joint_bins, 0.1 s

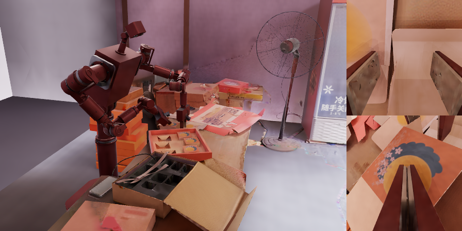R joints 145 -111 -144 -77 12 63 30, 270 193 65, 40 63 -67, 60 -73 -32, 0. L joints -2 67 4 -104 -68 83 -80, 355 238 30, 0 1 -100, -4 -100 -1, 44. Camera 977 -1679 846, -32 88 -34, 94 34 0

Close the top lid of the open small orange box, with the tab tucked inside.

128 128 128 128 128 128 128 0 128 131 128 128 128 129 126 152
